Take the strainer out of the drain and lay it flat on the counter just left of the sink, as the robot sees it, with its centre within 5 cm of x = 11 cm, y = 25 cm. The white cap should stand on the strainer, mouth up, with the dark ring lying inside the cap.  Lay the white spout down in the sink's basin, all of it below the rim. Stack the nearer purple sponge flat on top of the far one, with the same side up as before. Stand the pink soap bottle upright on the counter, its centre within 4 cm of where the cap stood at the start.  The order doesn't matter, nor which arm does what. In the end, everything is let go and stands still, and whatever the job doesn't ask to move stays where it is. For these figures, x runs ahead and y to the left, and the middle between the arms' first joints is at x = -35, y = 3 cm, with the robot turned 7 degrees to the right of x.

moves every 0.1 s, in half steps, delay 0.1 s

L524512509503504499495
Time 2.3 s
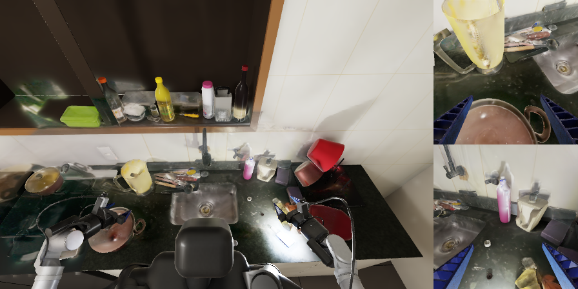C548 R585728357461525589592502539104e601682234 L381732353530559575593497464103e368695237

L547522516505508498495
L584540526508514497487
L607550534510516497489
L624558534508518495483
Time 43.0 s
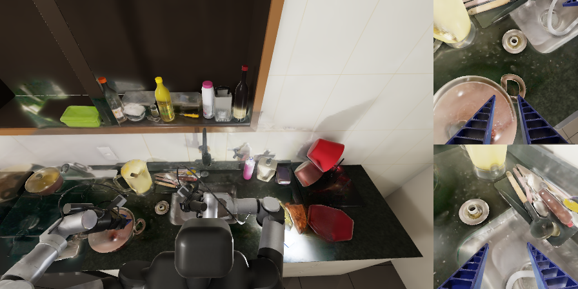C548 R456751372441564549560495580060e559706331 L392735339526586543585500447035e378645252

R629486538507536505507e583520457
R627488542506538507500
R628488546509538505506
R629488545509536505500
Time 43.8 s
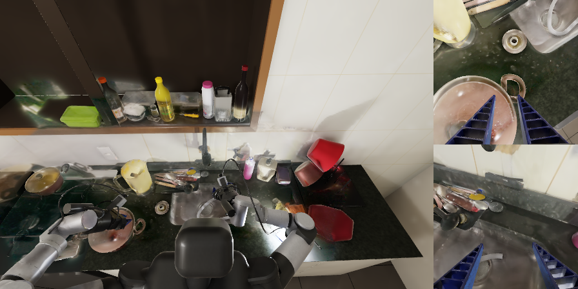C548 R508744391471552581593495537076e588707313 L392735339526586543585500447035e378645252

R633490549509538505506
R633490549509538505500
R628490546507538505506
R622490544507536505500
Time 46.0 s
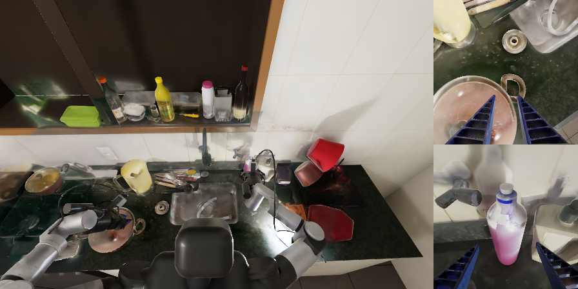C548 R554741417507542590600500493085e593709307 L392735339526586543585500447035e378645252

R506500552
R502500529500500500460
R501500509500500500460
R499500502500500500469
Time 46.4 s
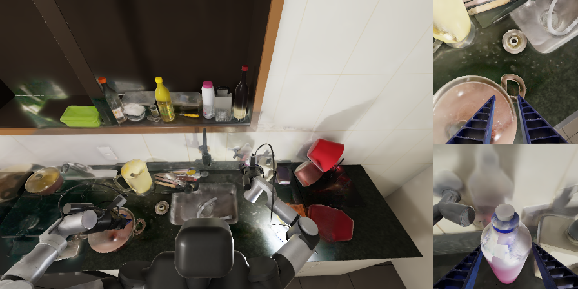C548 R555742426507542590600500492065e589709311 L392735339526586543585500447035e378645252

R497498501500500500485
R497498501500500500487
R498498499500498500488
R498498499500498500489
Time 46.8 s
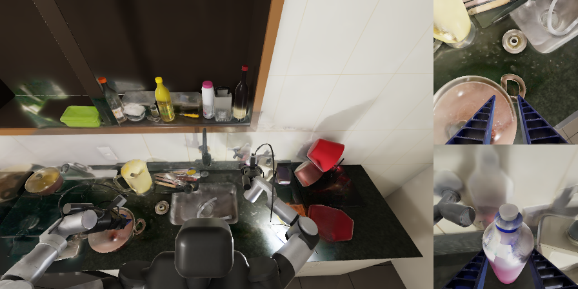C548 R555742426507543590600499493053e589709312 L392735339526586543585500447035e378645252

R500498500
hold
hold
R501490481
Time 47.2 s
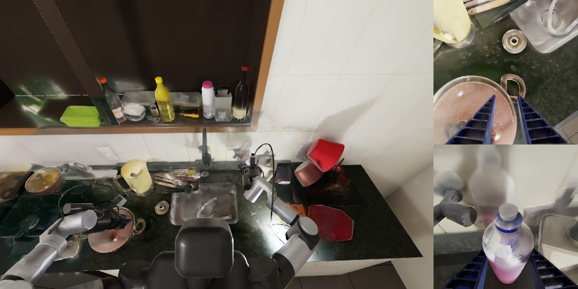C548 R554742426506543590600500493053e590709311 L392735339526586543585500447035e378645252

R500480461
R496476437502496501490
R494474421504492501490
R492484403503476499490
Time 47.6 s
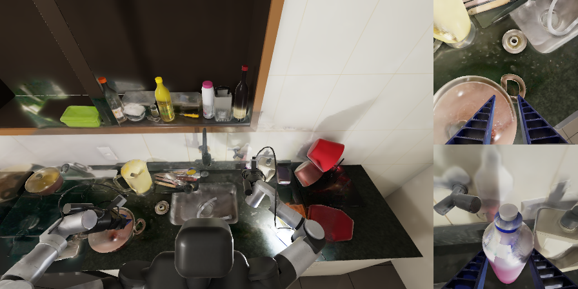C548 R554740416505543590600500494053e595705305 L392735339526586543585500447035e378645252

R489488393503462499490
R493492390501458498490
R490496391501456498490
R493502416501466498490e517406423
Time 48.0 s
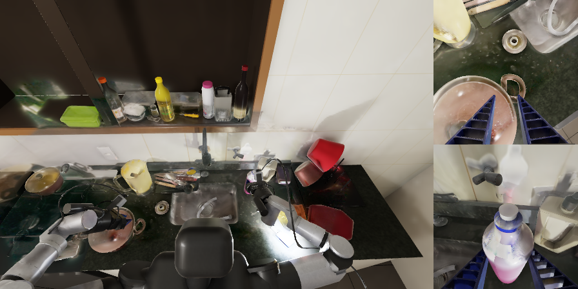C548 R552738394482542589598501520053e607691286 L392735339526586543585500447035e378645252

R496516438499476497490e503442452
R498516471500488500490
R499520491
R499508502
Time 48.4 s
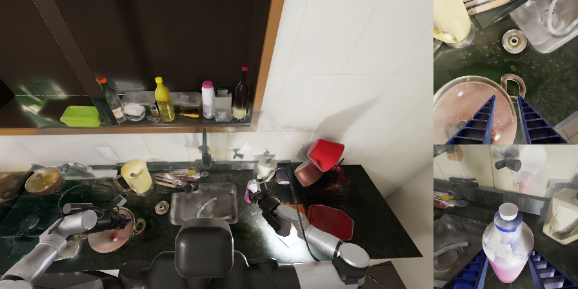C548 R551741384469543585594500534053e609679277 L392735339526586543585500447035e378645252

hold
R503498503
R503498503
R501498503
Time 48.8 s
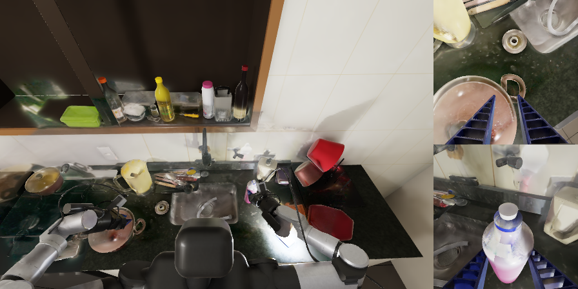C548 R551742384469543585594500534053e609680276 L392735339526586543585500447035e378645252

hold
hold
hold
hold
R499498502500500500535
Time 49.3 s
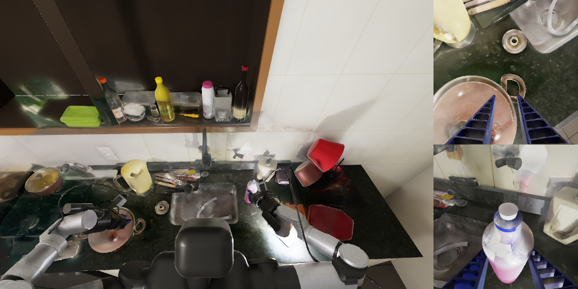C548 R551742384469543585594500534053e609681276 L392735339526586543585500447035e378645252

R499498502500500500535
R502502501500500500525
R503504499498502499506
R508502479
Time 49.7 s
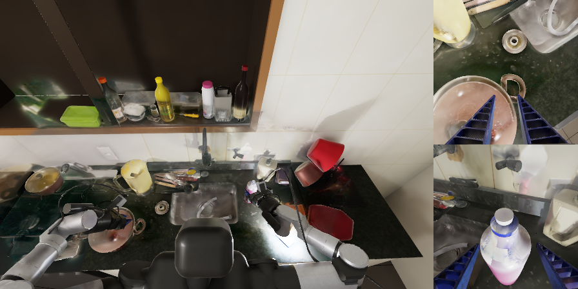C548 R551741384469542585594500534087e609680276 L392735339526586543585500447035e378645252

R510496461
R517500444
R520500437
R519496443e500512421
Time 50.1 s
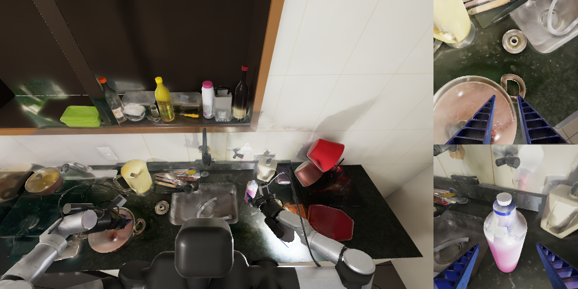C548 R554741377469543585594500534087e609676270 L392735339526586543585500447035e378645252

R516494457
R506496479
R501500492
hold
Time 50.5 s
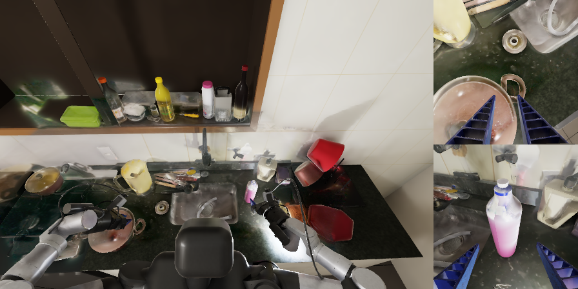C548 R557740370470543585594500534087e609678259 L392735339526586543585500447035e378645252

hold
hold
hold
hold
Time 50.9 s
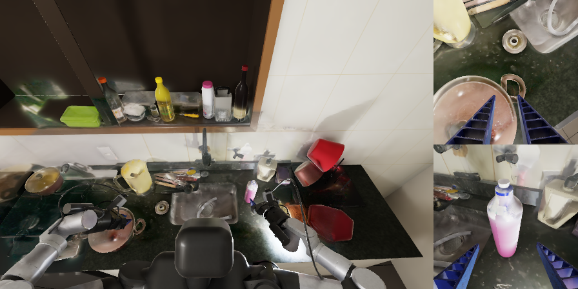C548 R556740370470543585594500534087e609678259 L392735339526586543585500447035e378645252

hold
hold
hold
hold
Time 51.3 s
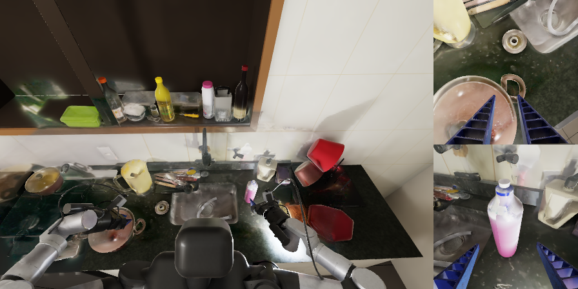C548 R556740369469543585594500534087e609678259 L392735339526586543585500447035e378645252

hold
hold
hold
hold
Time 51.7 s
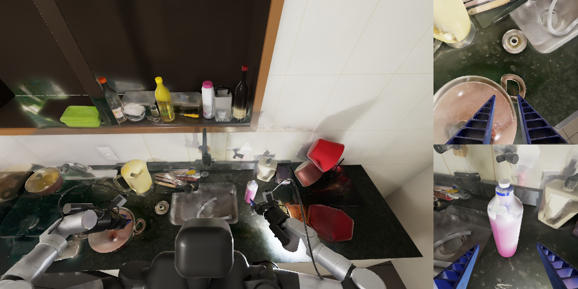C548 R556740369469543585594500534087e609678259 L392735339526586543585500447035e378645252

done
